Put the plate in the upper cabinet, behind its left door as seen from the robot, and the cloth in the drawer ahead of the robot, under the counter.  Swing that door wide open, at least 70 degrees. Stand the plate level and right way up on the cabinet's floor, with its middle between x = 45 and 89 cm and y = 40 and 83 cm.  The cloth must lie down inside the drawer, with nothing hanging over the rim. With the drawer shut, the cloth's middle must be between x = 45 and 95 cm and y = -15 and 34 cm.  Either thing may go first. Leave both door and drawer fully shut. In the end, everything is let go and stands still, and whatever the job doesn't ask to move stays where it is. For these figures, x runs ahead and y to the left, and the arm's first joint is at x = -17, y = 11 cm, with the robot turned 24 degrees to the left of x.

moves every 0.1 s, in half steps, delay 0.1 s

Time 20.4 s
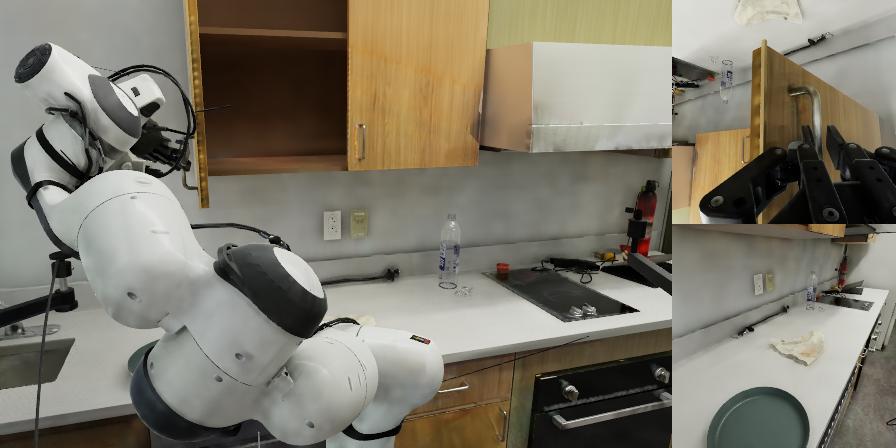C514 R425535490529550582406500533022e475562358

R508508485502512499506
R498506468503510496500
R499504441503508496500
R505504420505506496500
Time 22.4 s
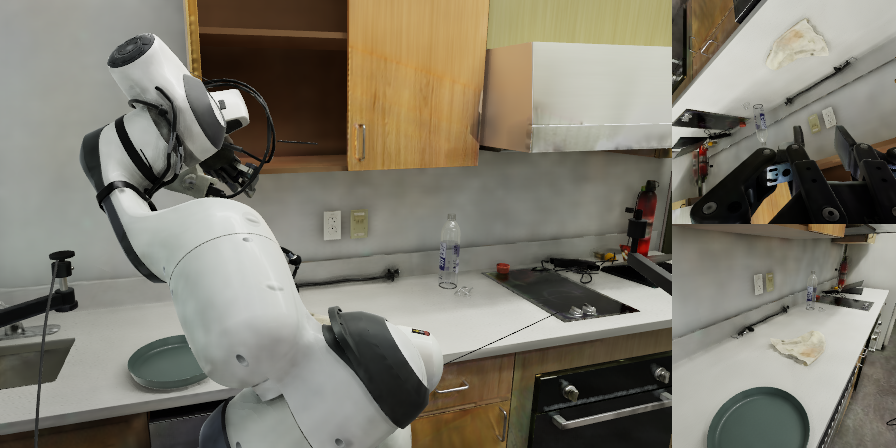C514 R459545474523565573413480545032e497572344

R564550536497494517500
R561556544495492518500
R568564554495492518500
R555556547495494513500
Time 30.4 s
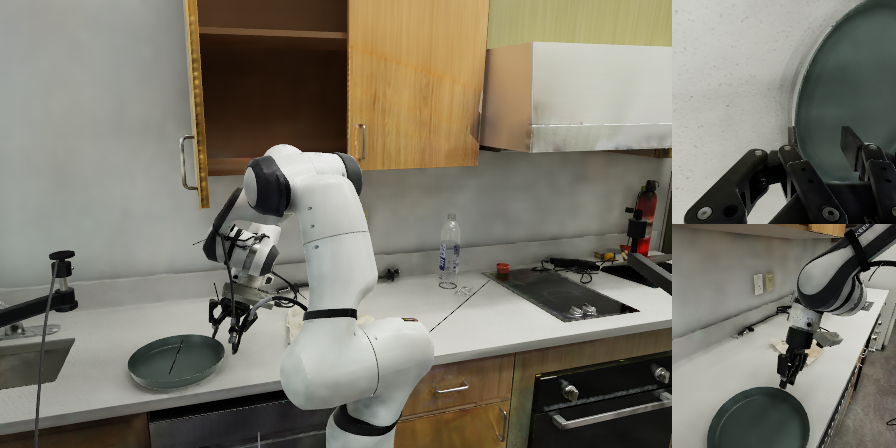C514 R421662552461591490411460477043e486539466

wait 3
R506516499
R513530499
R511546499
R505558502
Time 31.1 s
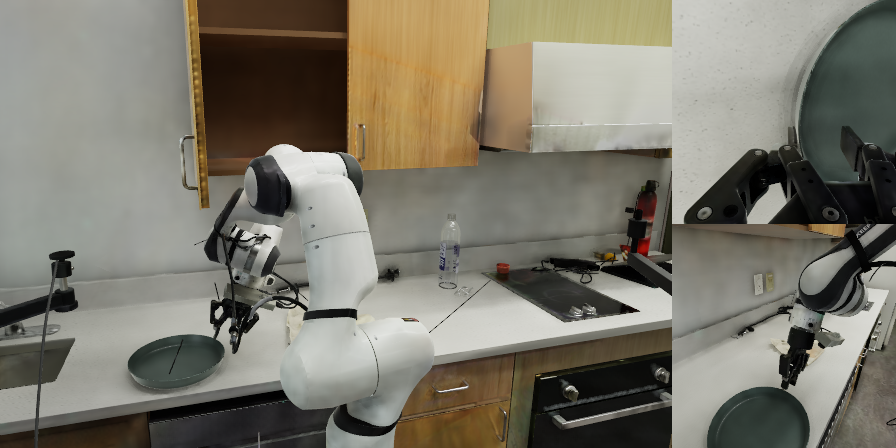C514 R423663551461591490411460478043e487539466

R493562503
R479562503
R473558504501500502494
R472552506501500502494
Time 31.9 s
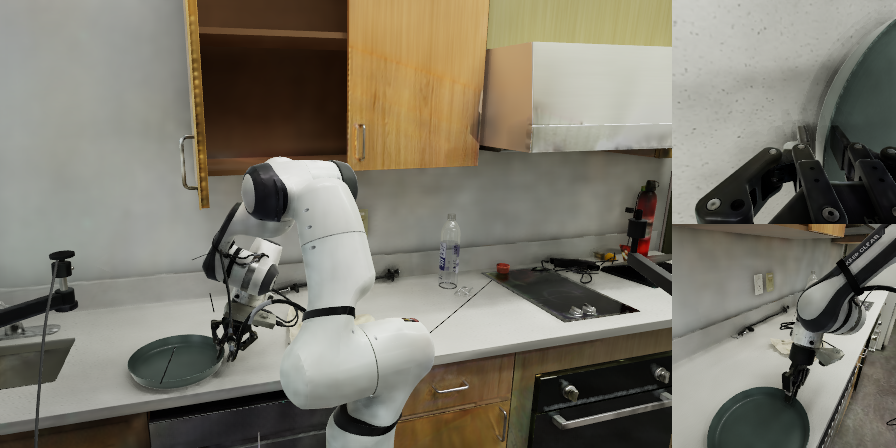C514 R422675548461592489411460478020e485543470

R485510516501500502484
R485510516501500502494
R487496515
R489480514
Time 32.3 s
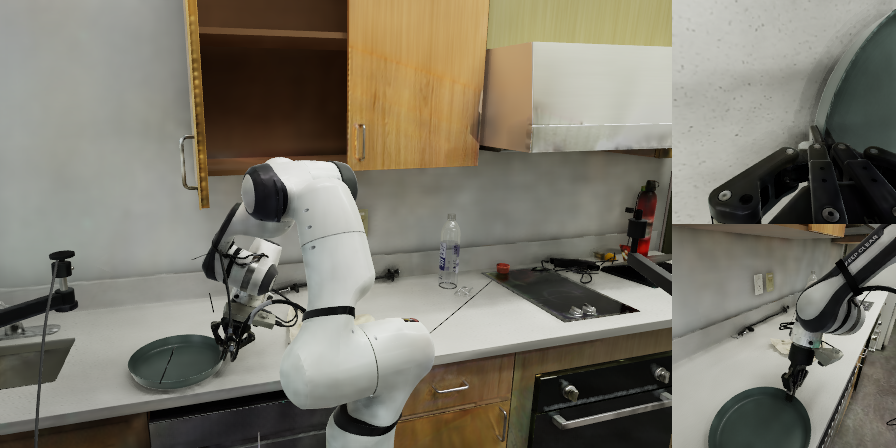C514 R421675549461591490411459478004e485543470

R507456510
R520434506
R553418500
R579406494
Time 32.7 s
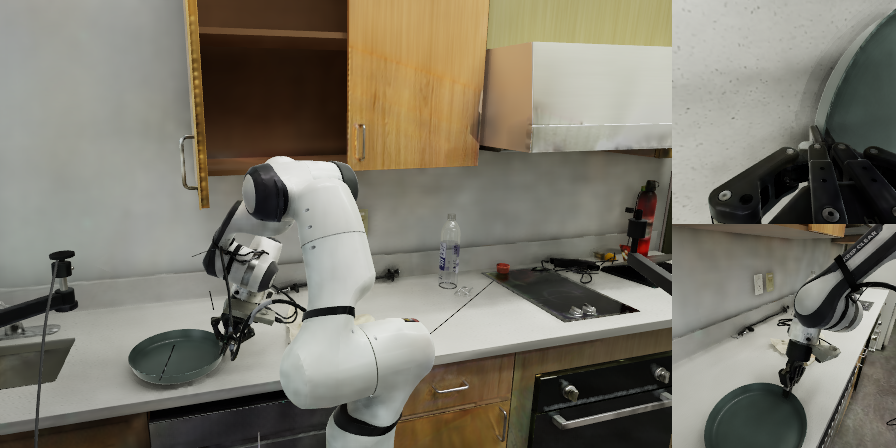C514 R421672552459591492412459478004e486543470

R593410487
R598418478496496495497
R572444470496496495497
R546466465497496495497
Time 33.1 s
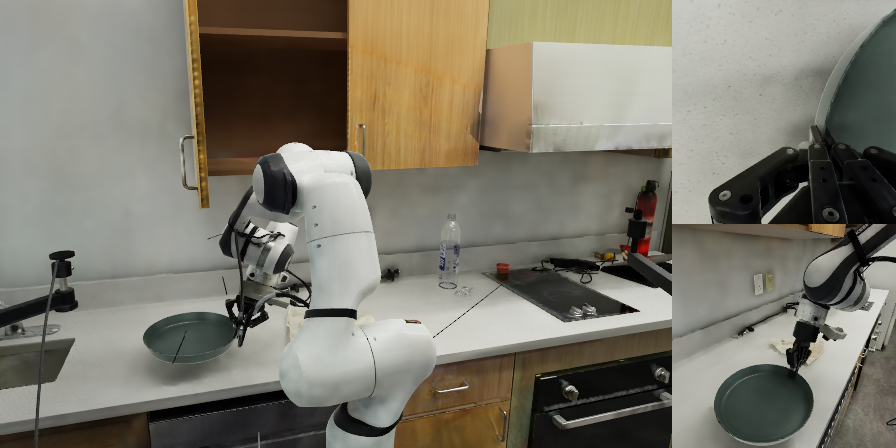C514 R431660556458590492412457479004e491538466

R525482464497494493497
R516490464497494493497
R513492467497496493497
R511490471497496495497
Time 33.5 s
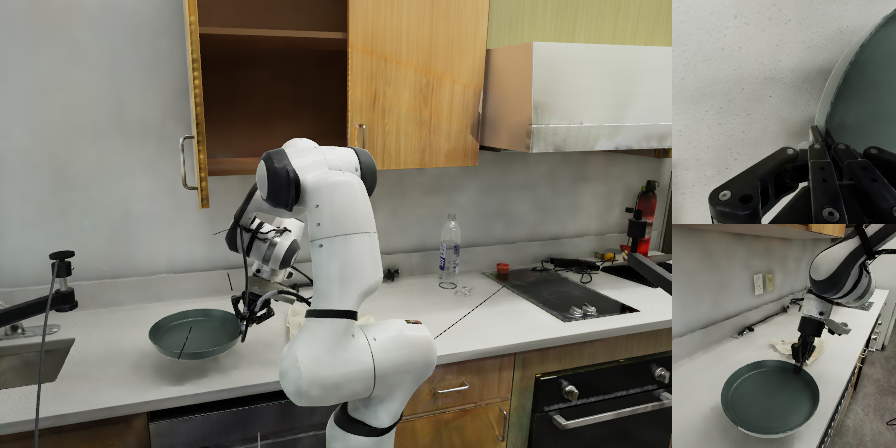C514 R434659555458591492412457478004e493536464

R509488476
R508488483
R505490491
R504496498
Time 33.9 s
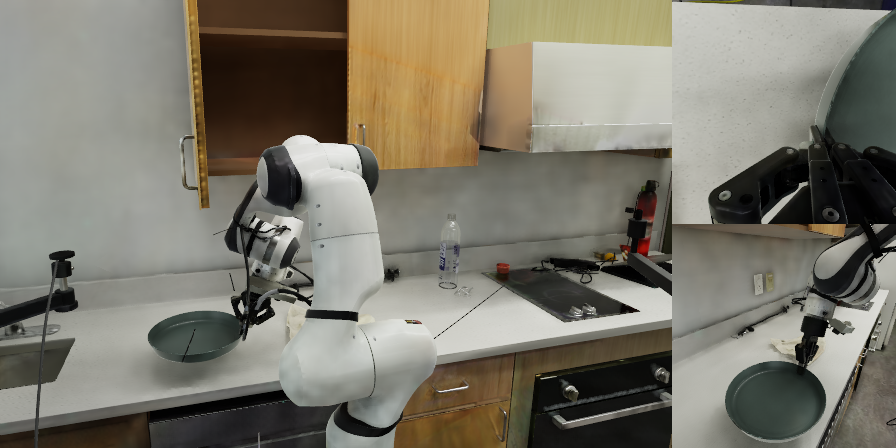C514 R435657551460591490412459476004e493534462

hold
R500504504
R500504504
R499504503
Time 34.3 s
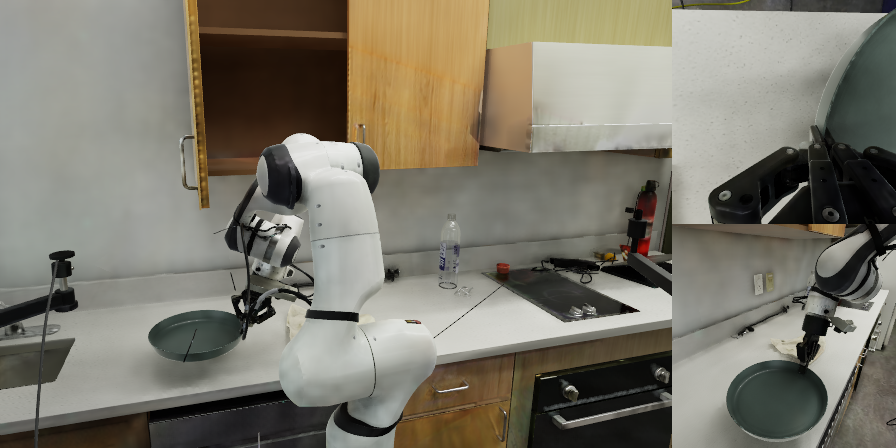C514 R436657551460591490412459477004e493534461

R497504504
R497504504
R497504504
R497504504
R498504505
R498504505
R498502505
R498502505
R498500505
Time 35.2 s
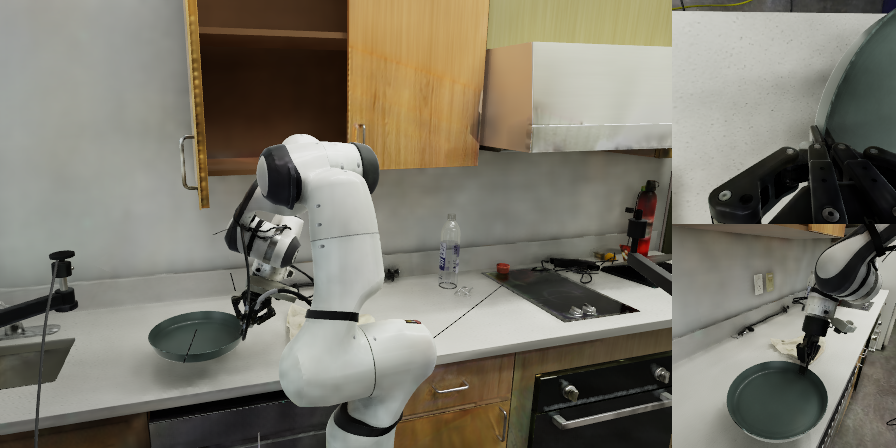C514 R436657550460591490412459477003e493534461

R498500505
R498498505
R513484505500510500497
R528468502501518502497
R550446499501532502497
R567424493502542504497
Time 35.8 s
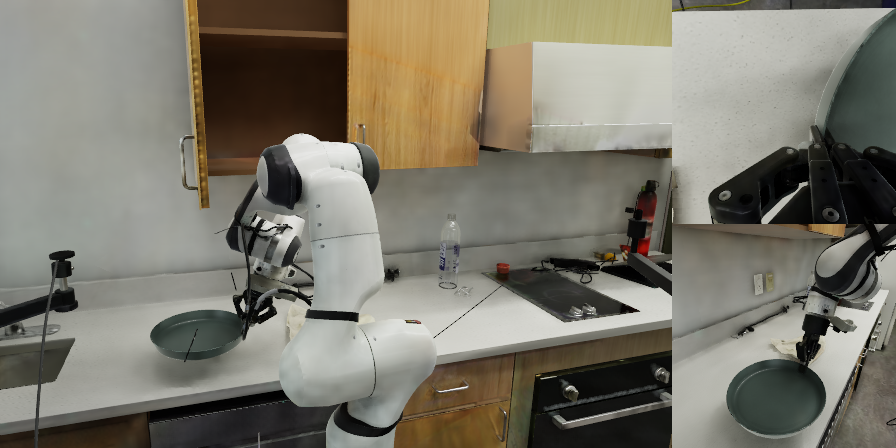C514 R437656552460591491410459482003e494533460

R581408484502550504497
R587400474503556505497
R591398468503558505497
R591400464504558505497
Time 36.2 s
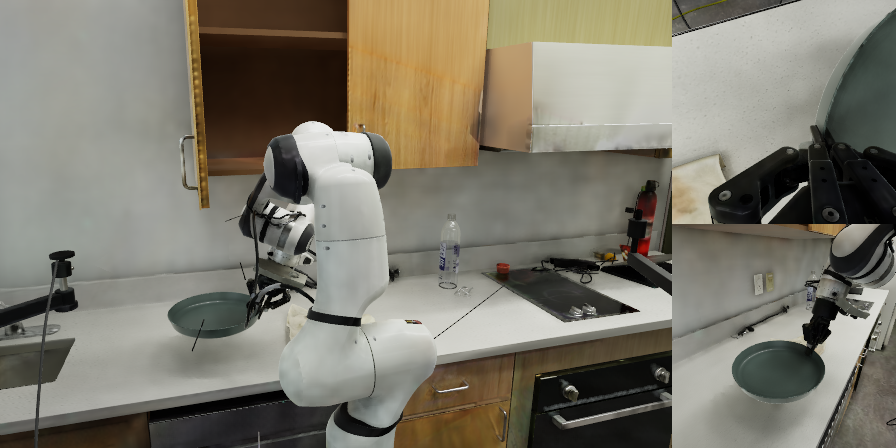C514 R448645555459591501409459503003e499528452

R590404462504556505497
R590408462504556503497
R593410463504556503497
R594410465504556503497
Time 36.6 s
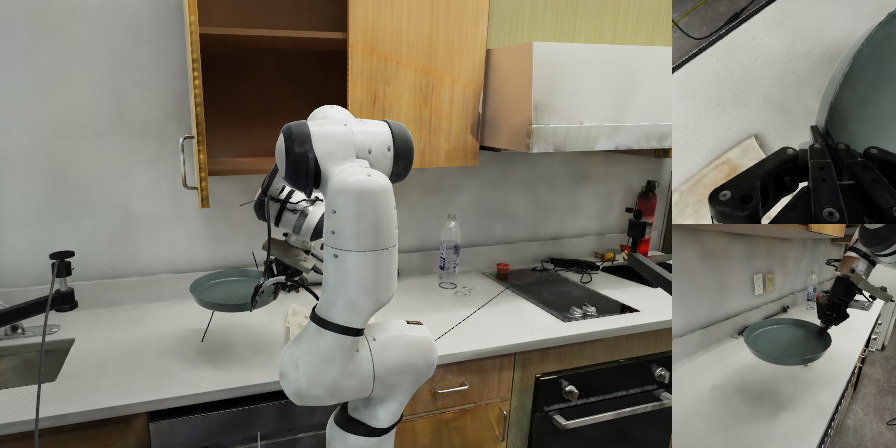C514 R460631554459590513414457528003e505523439

R592406466504556503497
R590402466505556502497
R587392468505556502497
R582386468505556502497
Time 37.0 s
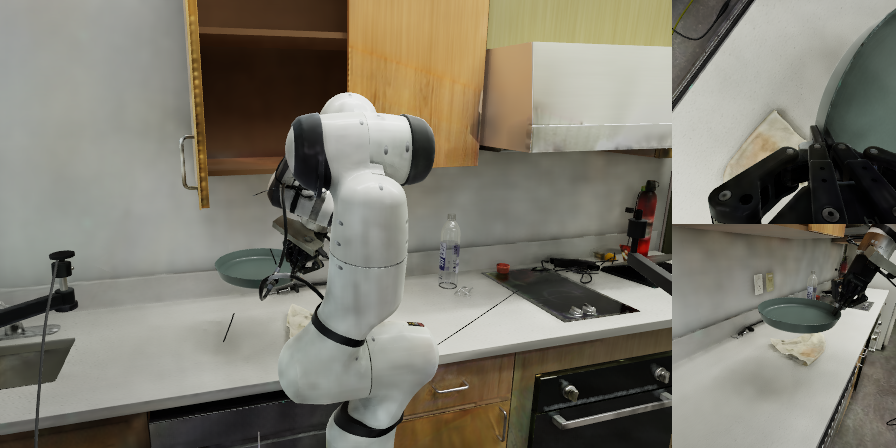C514 R472616553464590524426456551003e510521425

R572374466504554503497
R566366462504552503497
R554356464503548501497
R545348468503544501497
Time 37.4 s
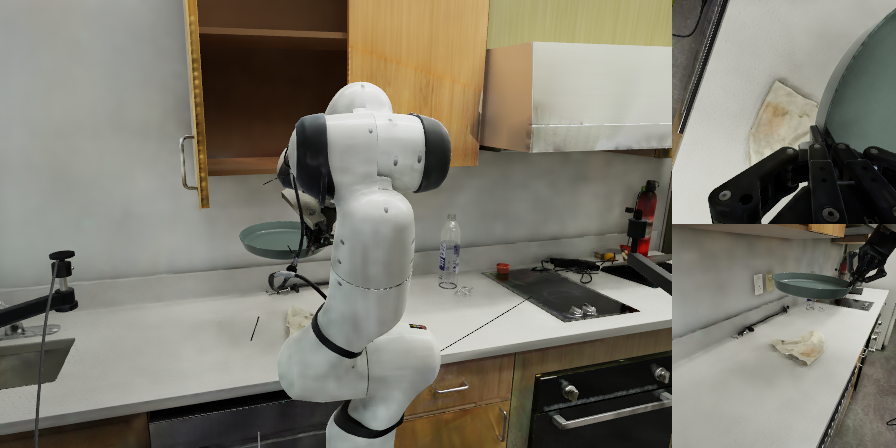C514 R483597552471589536443454568003e512521411

R527344474503536501497
R517342481501532502497
R508344485501526502497
R501346488503524501497
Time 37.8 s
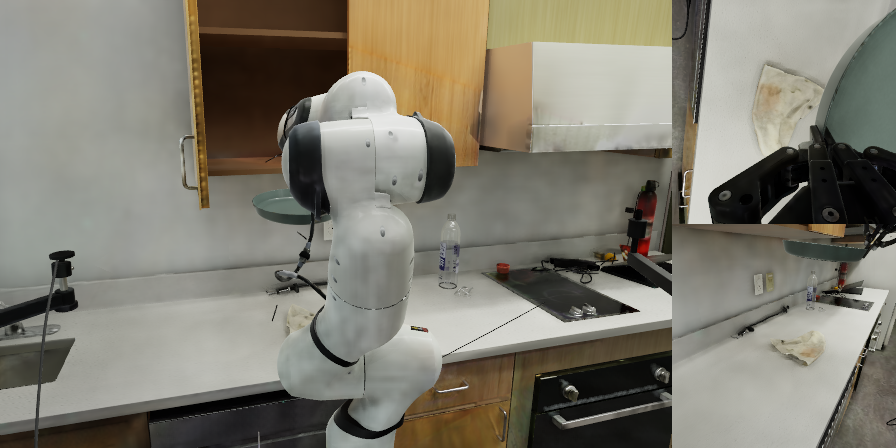C514 R487574549476588542457452576003e511522402

R496346497502522499497
R493348503502520499497
R480366538499518498497
R471384575497518499497
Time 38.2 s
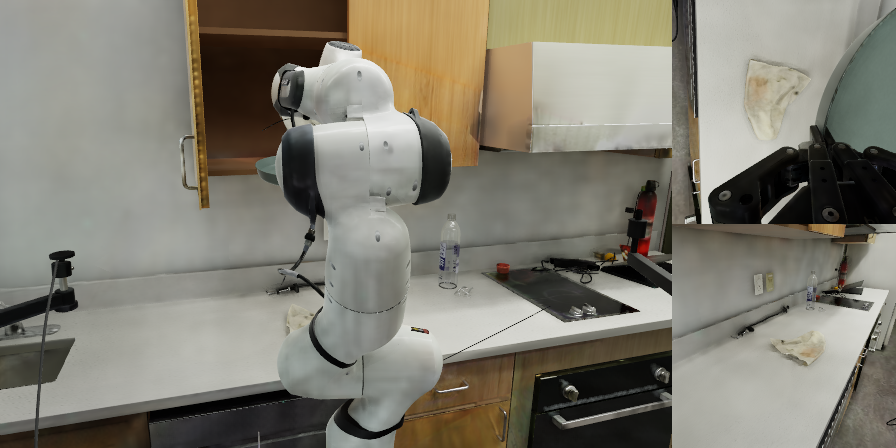C514 R487550547481586547467449580003e510522401

R465430605495512498497
R464470621493508499497
R467496624493506499497
R477504597493504499497
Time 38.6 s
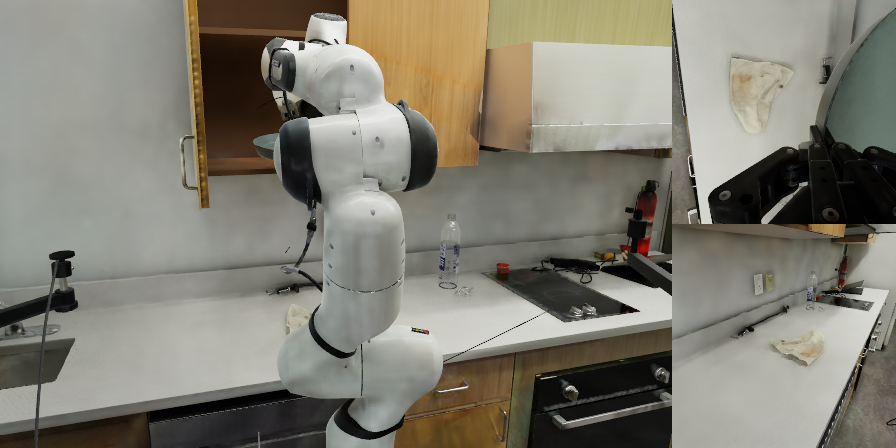C514 R482538558484586548472450582003e508521413

R476502591
R475498587
R470496591497502499497
R473498574
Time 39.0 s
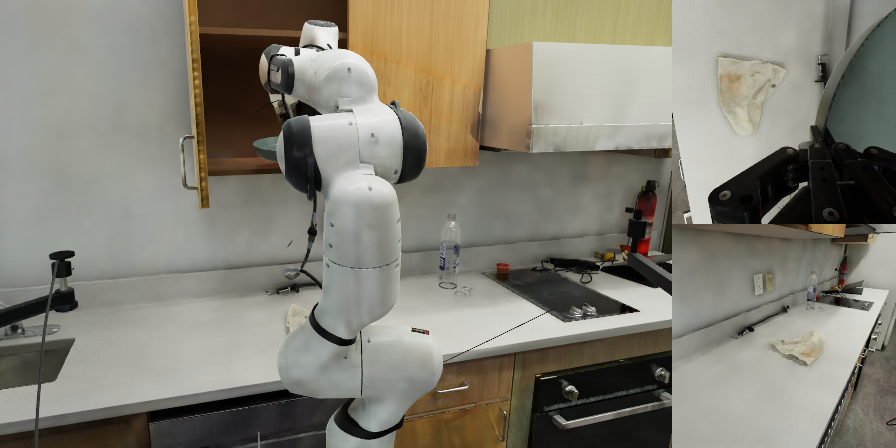C514 R479540571485587546473451583003e507521428

R471500580496502500497
R469500585
R467500595
R469500581497500499497
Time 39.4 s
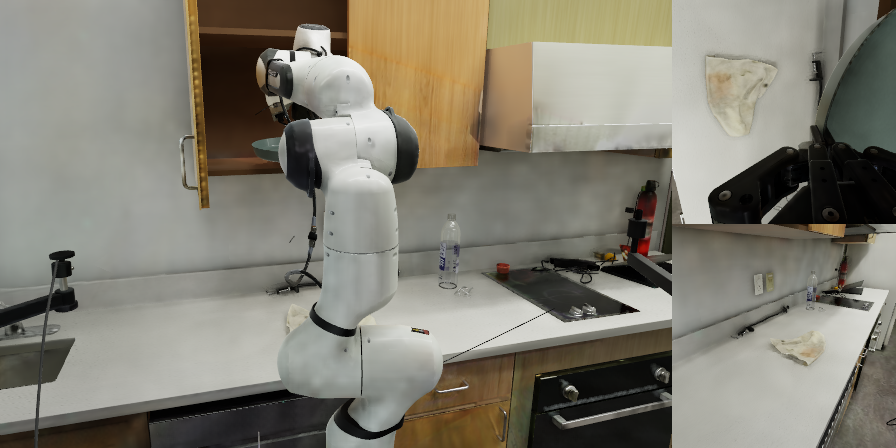C514 R476541582487588545475453584003e506523440

R468506583496500500497
R464510588
R464508579496498500497
R466518573494498501497
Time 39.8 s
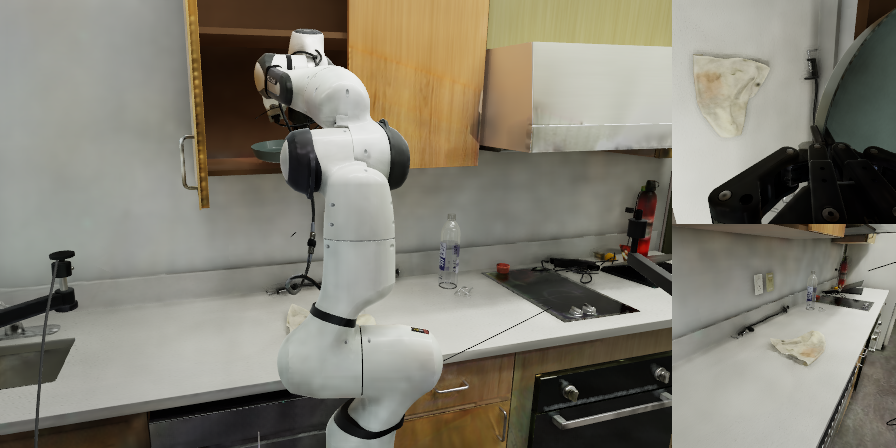C514 R473543593489589544475455586003e505528454

R471526565492498502497
R476526549
R483524534
R487512519
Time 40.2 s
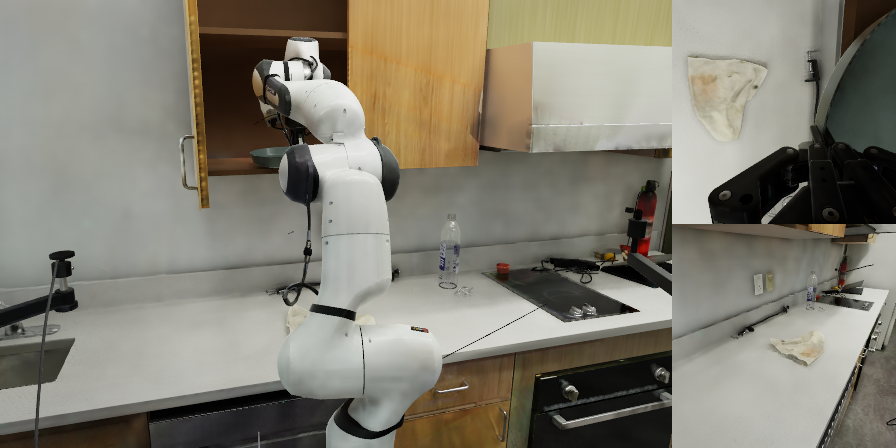C514 R471547601489591541475458587004e503536466

R487508506
R487508501498496501514
R487508501498496501512
R484504512505496502514
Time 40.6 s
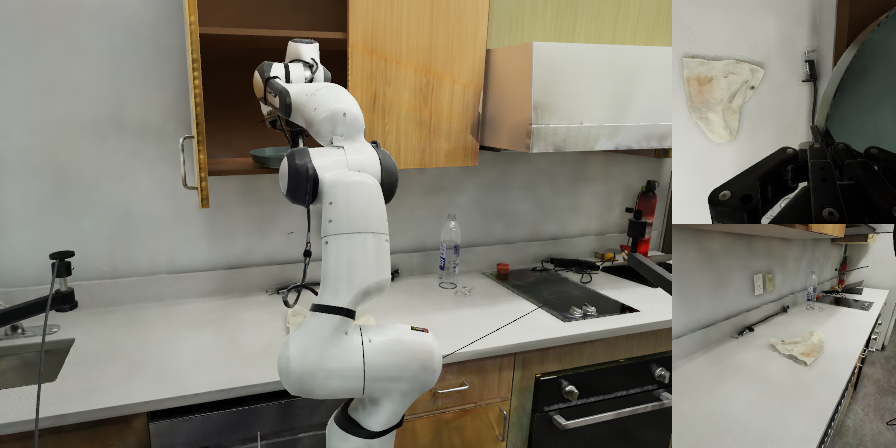C514 R471548602489590541476457587008e502537468

R482500522511496504505
R477494541520498506505
R477494555525498506500
R475500560523498507500
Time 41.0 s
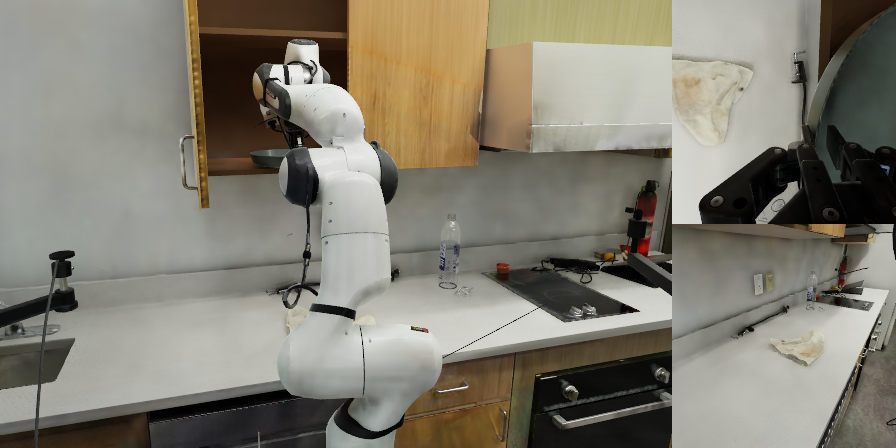C514 R469546607487587547476451584020e502537469

R475504560523498507500
R476504558520498506500
R479506554518498505500
R484506536511498504500
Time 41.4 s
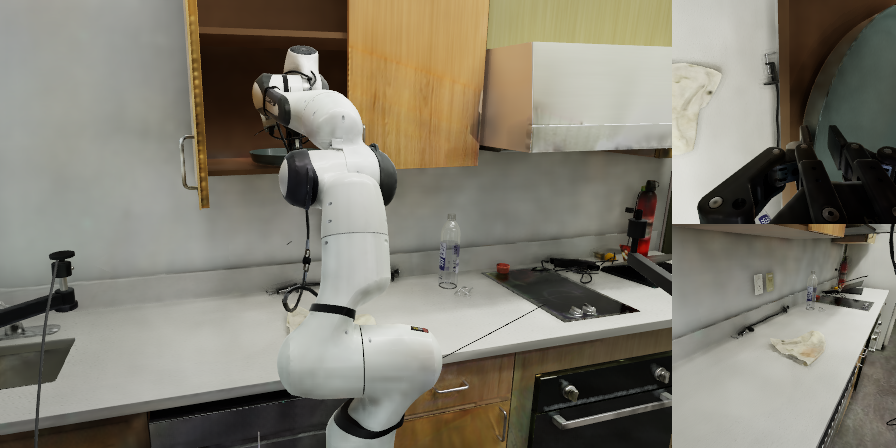C514 R466545615484581556477442578021e502539470

R488502521508498503500
R495480498
R500460480
R507432455
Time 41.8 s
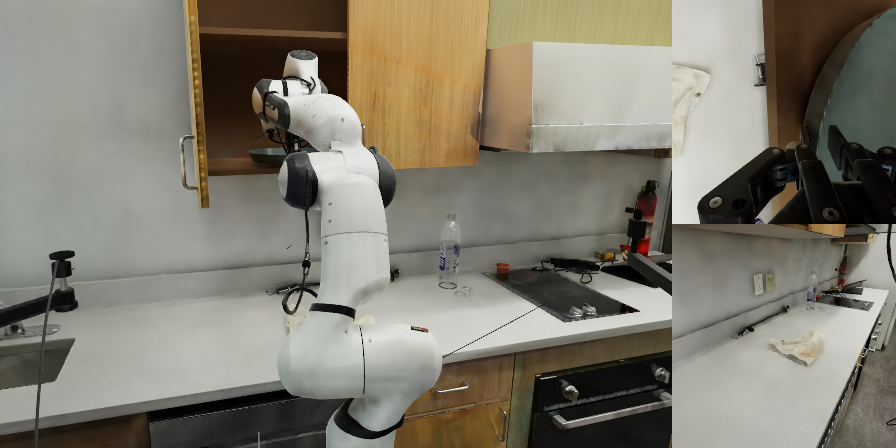C514 R465545618483579558478439576021e502539471

R515408433
R519402418
R524406414
R516442435
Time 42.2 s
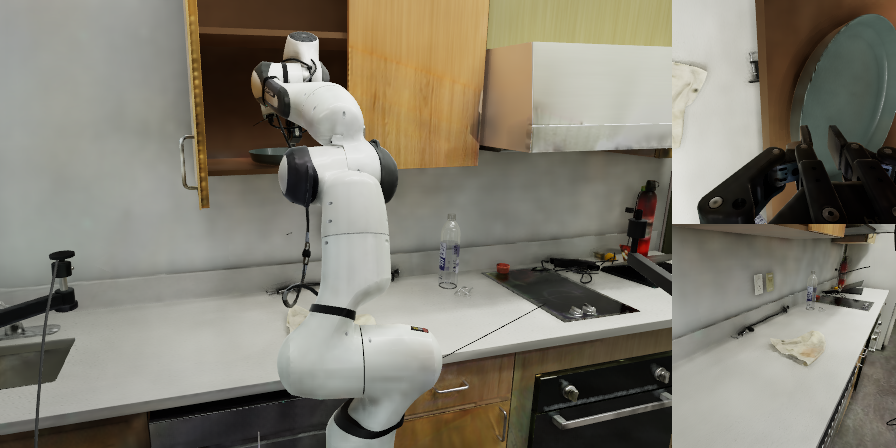C514 R467532611484578561478437574021e502536467

R507474459495498503500
R501502479495496503500
R498514490495496503500
R497514495495496504500
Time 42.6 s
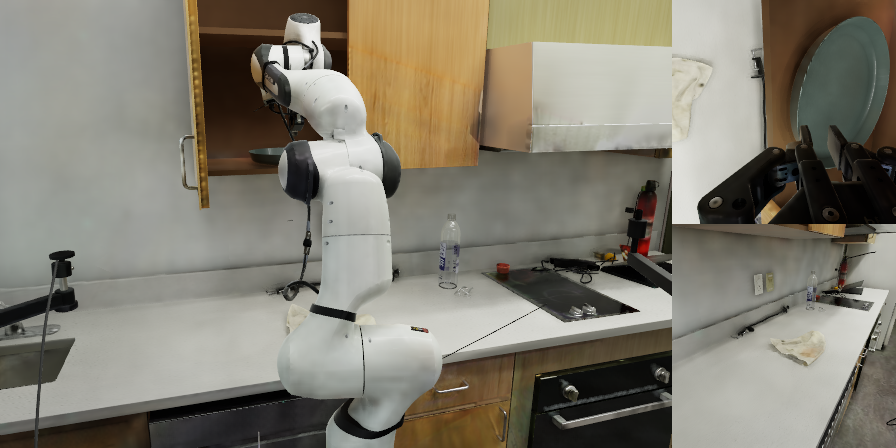C514 R469525606485578561478437575021e503533463

R497512495495496504500
R497510493495496504500
R497506495
R497504495
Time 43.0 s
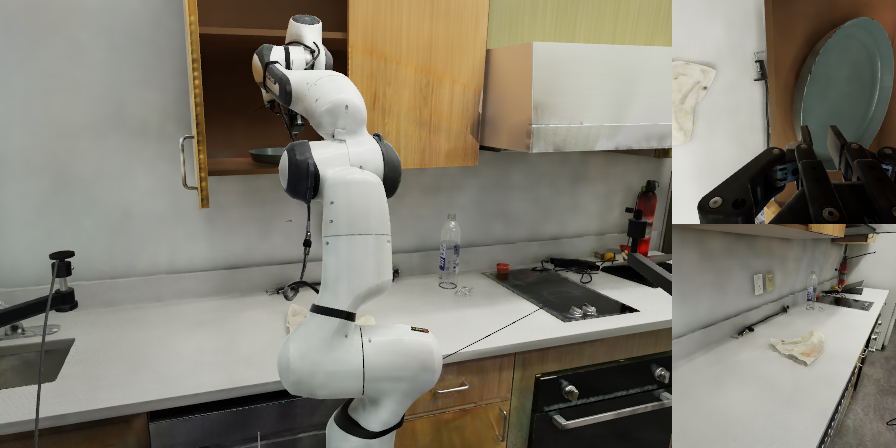C514 R469526605484579560479438576021e503534463

R498502496
hold
hold
hold
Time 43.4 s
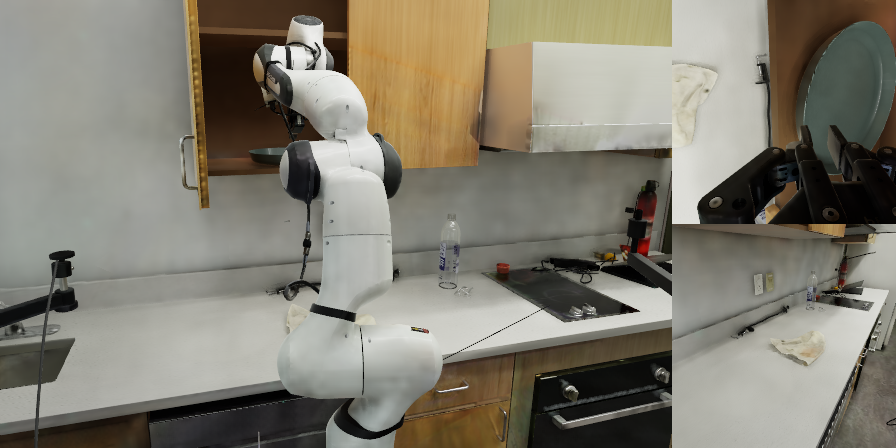C514 R468527605482579559478439576021e503533463

hold
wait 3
R506496471503502501500
R509492445504502500500
R515490418507500501500
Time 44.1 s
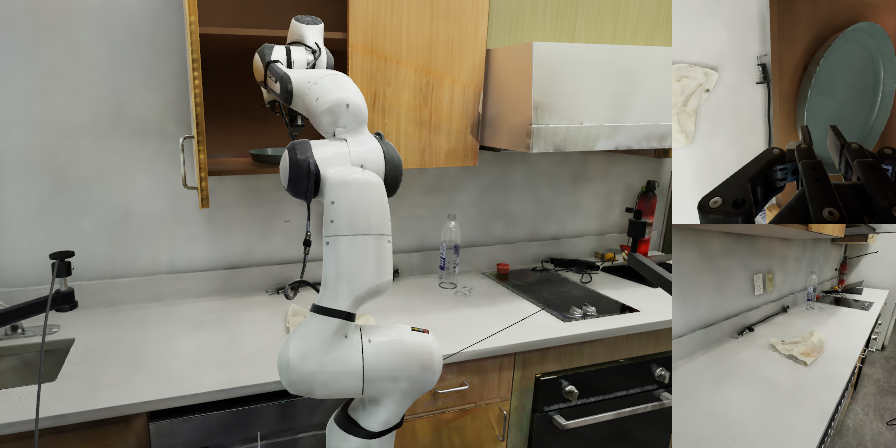C514 R468527604482579559478438576021e504532461

R519488400509500500500
R523492390509502500500
R520500416506502499500
R521504417506502499493
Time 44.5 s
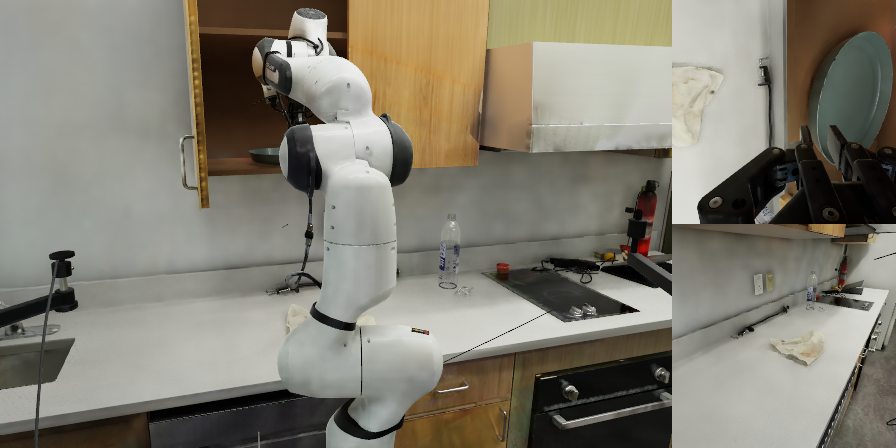C514 R470524592481577561478436573021e505525445

R522504419509502500493
R525500413510502502495
R524498429510502502500
R523492423510502502500
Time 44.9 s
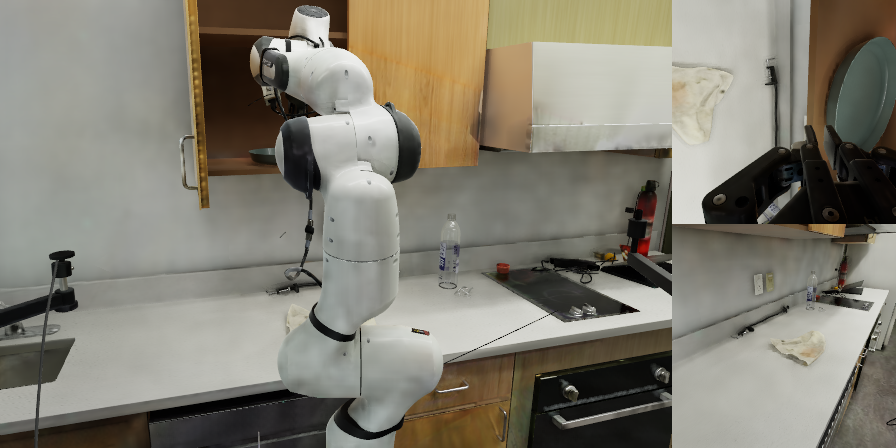C514 R472524580481576563478435572014e506521430

R523490421512502501500
R524488414512502503500
R519488432511502504500
R521486426511500504493
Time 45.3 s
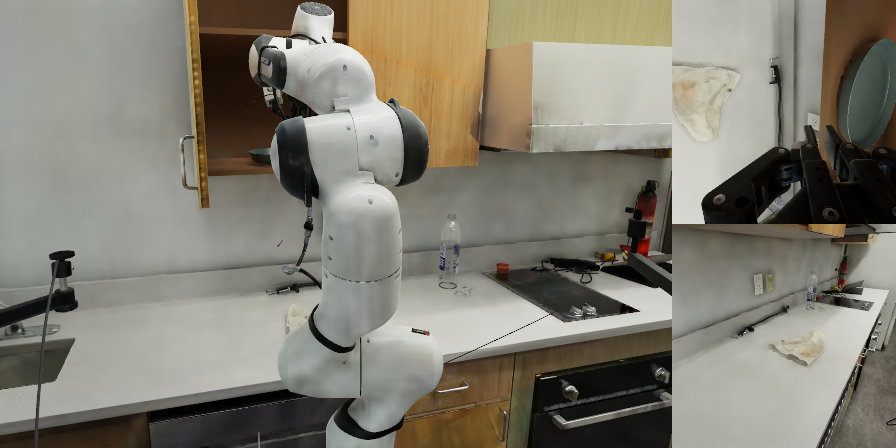C514 R474523567481574565479432571014e506521415

R520484424512500503493
R521482417512500503495
R516482435512500503500
R512480431512500503500
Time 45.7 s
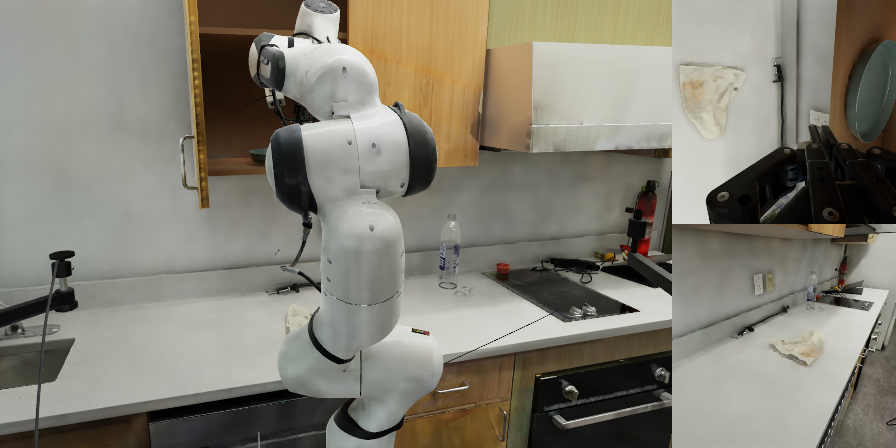C514 R477523556481572567480430569007e506522402

R510480427512500503500
R510478418513500505500
R507478435511500504500
R502476428511500506494
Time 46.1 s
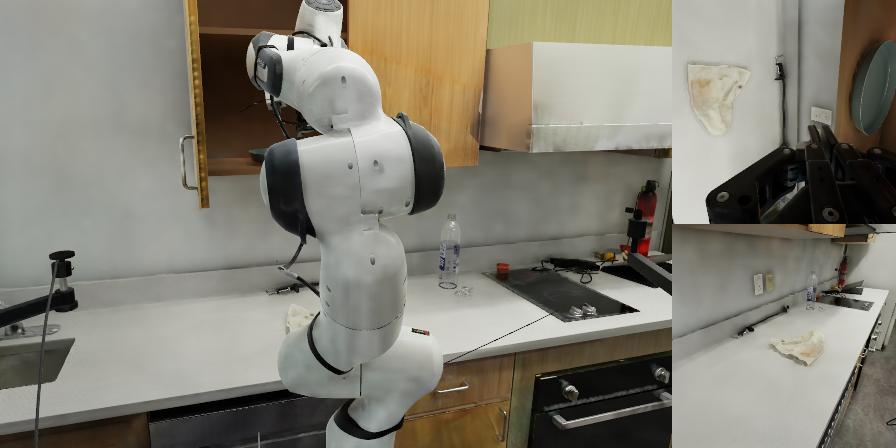C514 R479522544481570569481428567007e506526390

R497476424511500506494
R496476416511502506500
R495476432509502505500
R489476425509504505500
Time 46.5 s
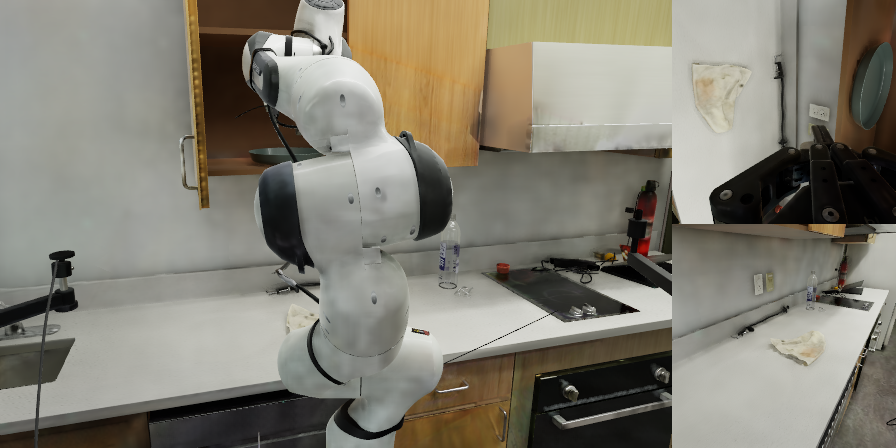C514 R480521533482567572481425564001e506531379

R484478419507506506500
R478478411508508507499
R481478427505506506499
R480478423505508506499
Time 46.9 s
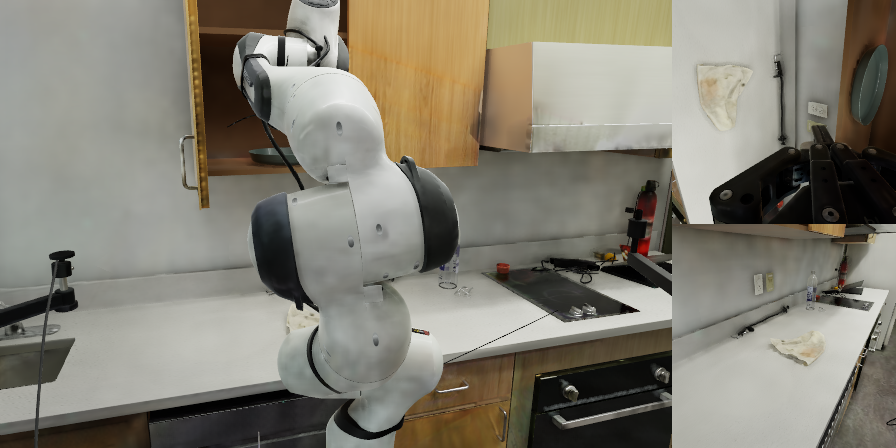C514 R478520521483564575483423562001e506538369

R478476420505510506499
R473474413508512507499
R478474431507510506499
R477474427507512506499
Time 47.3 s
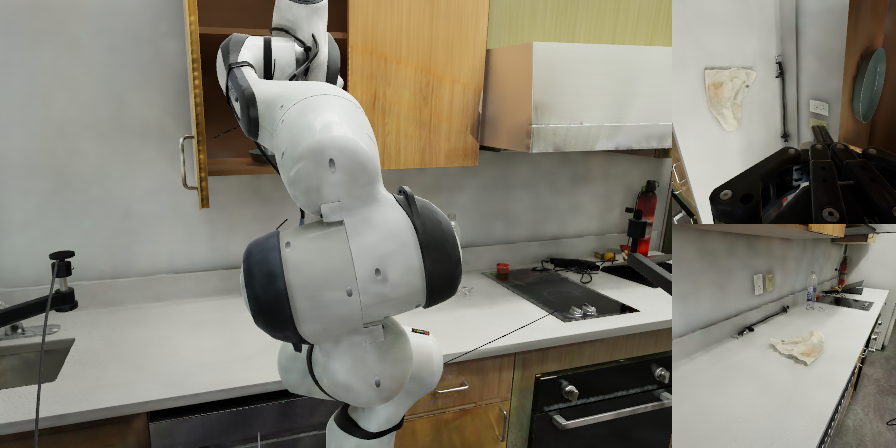C514 R475519510485562577485422561001e505545361

R478474424507514506499
R474474417507516506499
R479472432506514504499
R478472429506516504499
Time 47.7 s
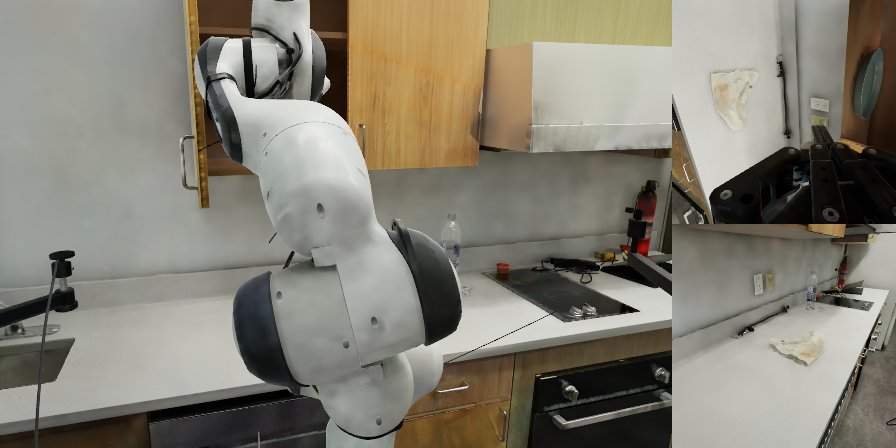C514 R470519498488561579488421560001e503552355

R474470426507518506499
R469468420507518506499
R476466434509516505499
R463464436509516505499
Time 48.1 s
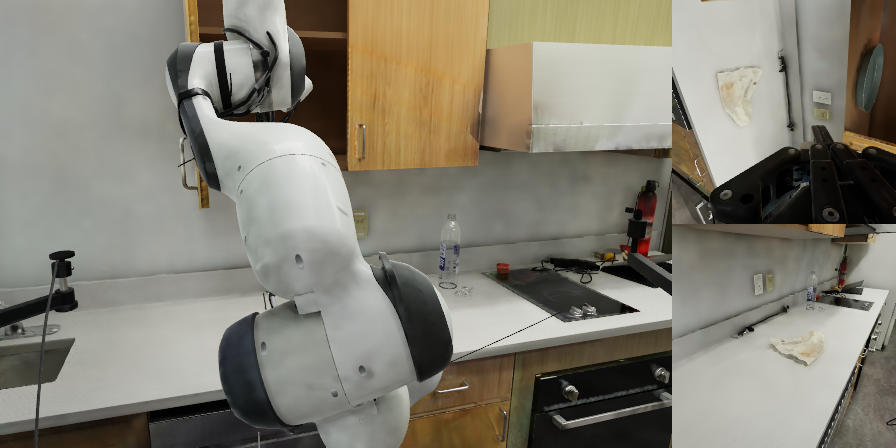C514 R466519488493559580492420559001e501560350

R452462434507518506499
R439460431507522506499
R448458445507518506499
R438456452507518506499
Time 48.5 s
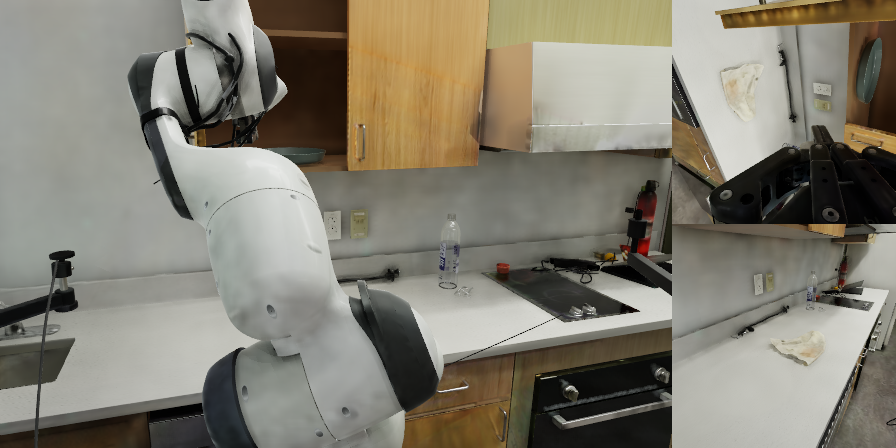C514 R460519479499557582496418557001e497566347

R428458459505520506499
R414458458505522506499
R427456466504518505499
R422454470504518505499
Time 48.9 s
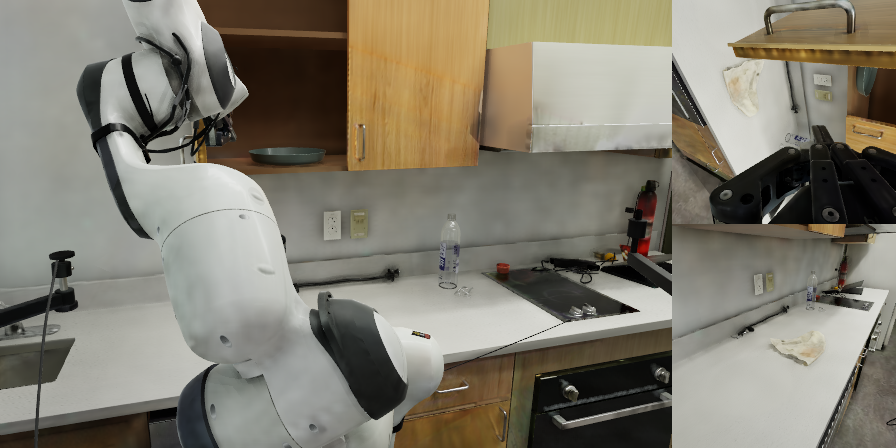C514 R451520474507556582501417556001e490569348

R417454473505520506499
R403454473503520507499
R416454477503516507499
R413452494503516507499e437464549
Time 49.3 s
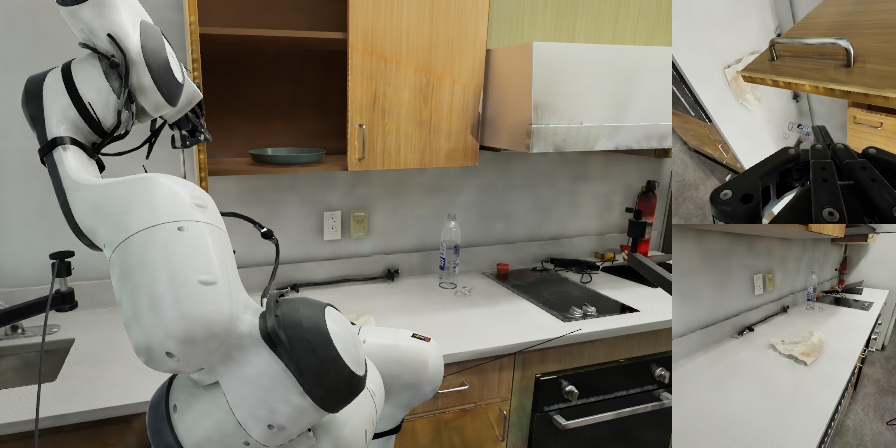C514 R440520470516555582506416555001e481570350

R411452509502514508499
R406452516502514510499
R419452540502510508499
R433450560502506508499
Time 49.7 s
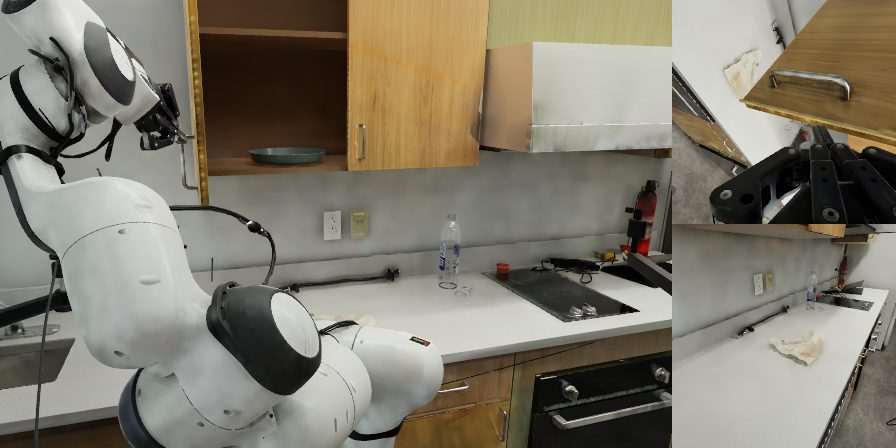C514 R430520473524554581510416553001e471569356

R450450563501502511499
R468448573501498511499
R477446579503494512499
R481446562505492511499
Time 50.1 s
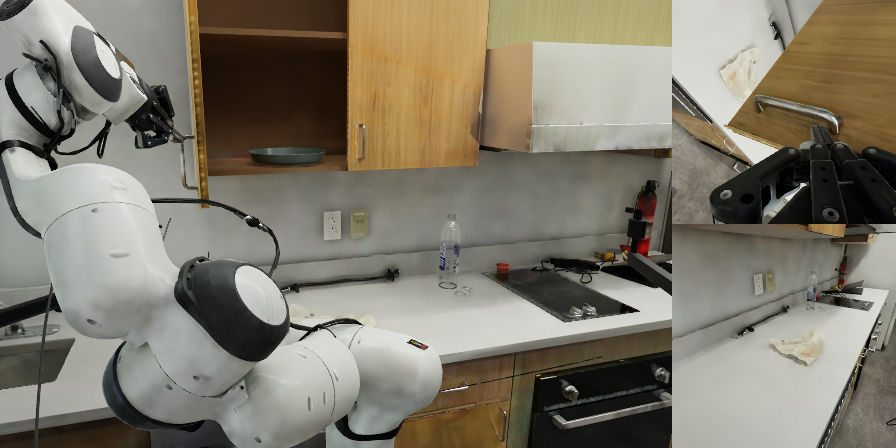C514 R426521484528555579512416553001e464565363

R499450549505492511499
R516454539504490509499
R538456538503488507499
R556458535505488506499
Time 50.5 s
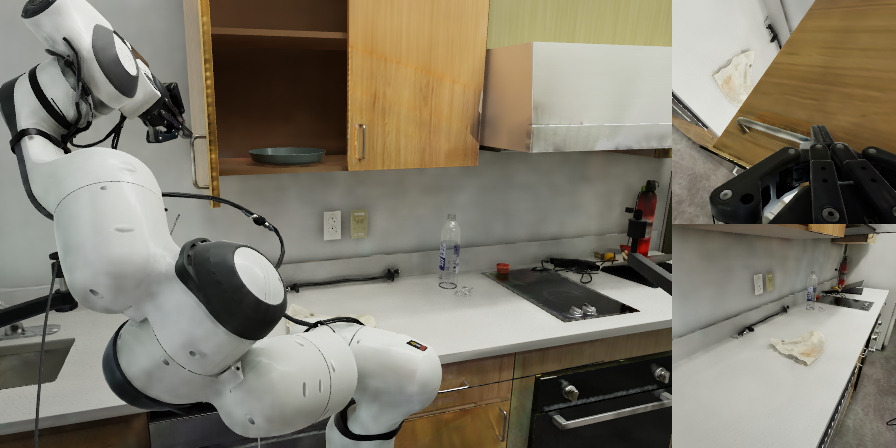C514 R428519492527555579514417553001e464562366

R569458534505484506499e538478487
R574462530504482505499
R574466525504480505499
R573470528504480505499
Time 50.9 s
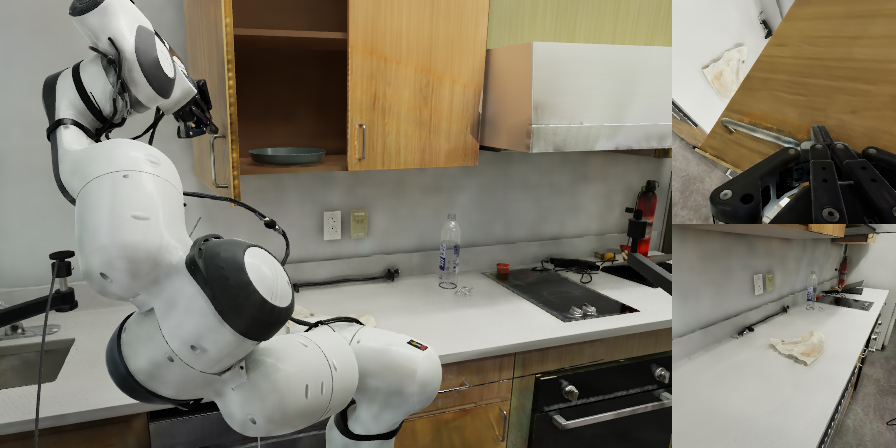C514 R441518499525555580513417554001e466560365

R570472531504478505499
R570474536503478505499
R547474529503482505499
R546474536503482505499
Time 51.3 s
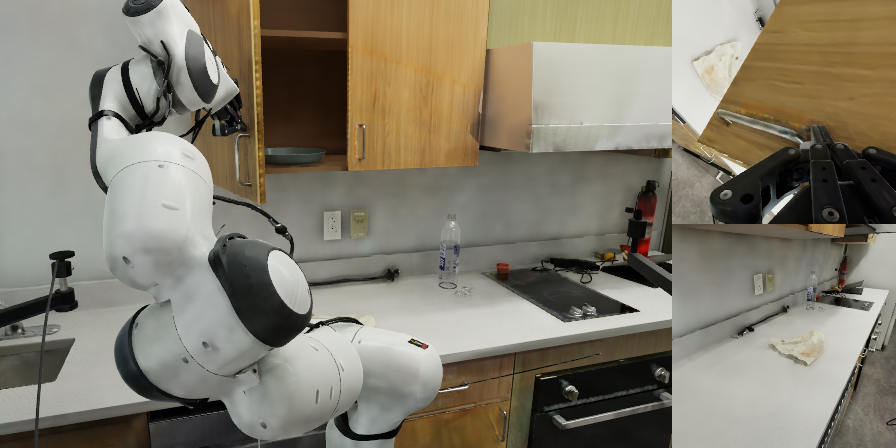C514 R454517504520555581510416554001e470559363

R545474543503482505499
R552474551503480505499
R538474544503482505499
R539474550503482505499
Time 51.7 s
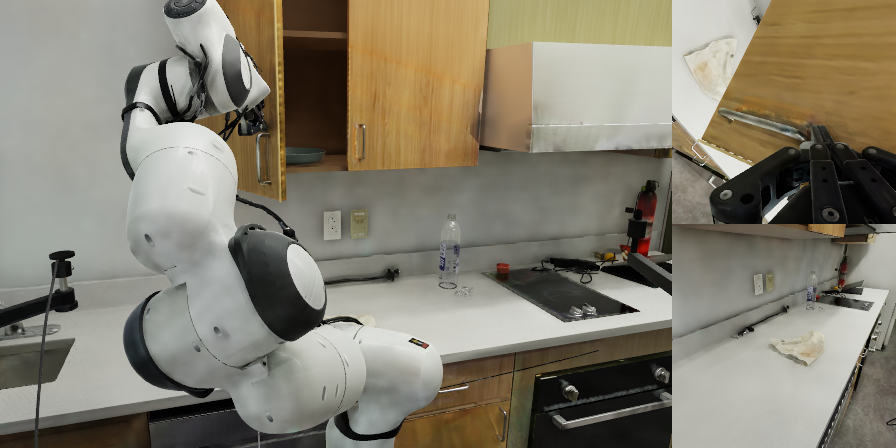C514 R464517509517555582508416554001e473556363

R540474556503480505499
R546474565503480505499
R532474554503482505499
R533474560503482505499
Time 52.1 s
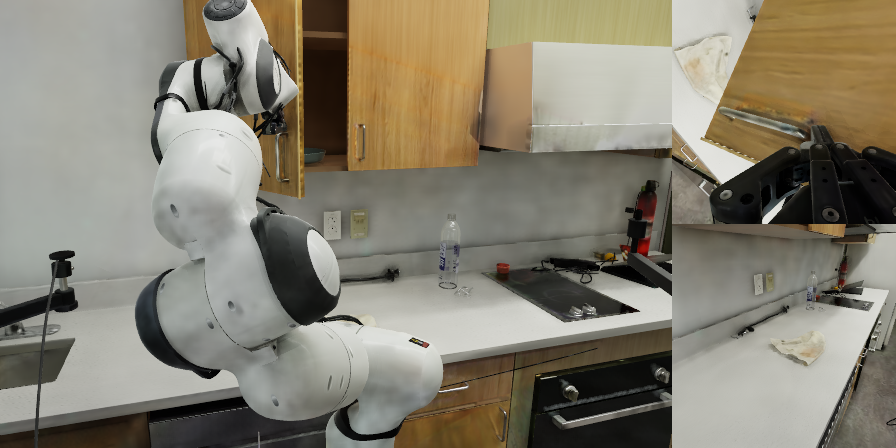C514 R473517516513555583506416555001e476551365

R531474567502482504499
R537472575504480503499
R526472565503482505499
R528472573503482505499
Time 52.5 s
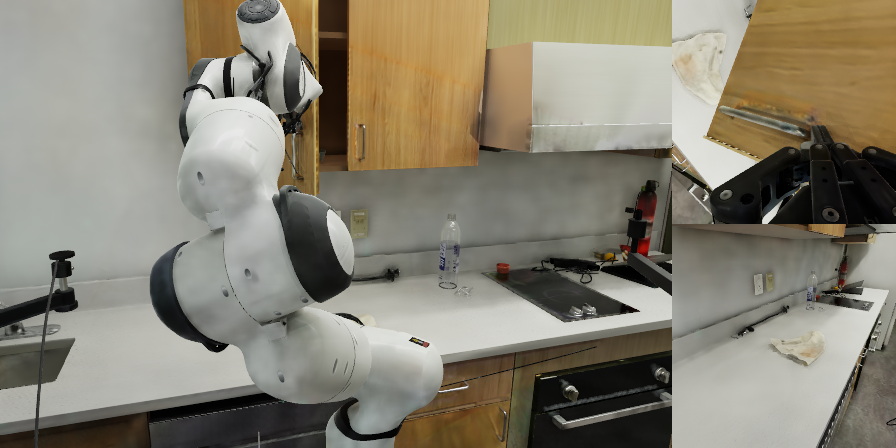C514 R481517524509555583503417555001e480546369

R526472578503482505499
R530472588503482505499
R520472575502484504499
R519472582502484504499
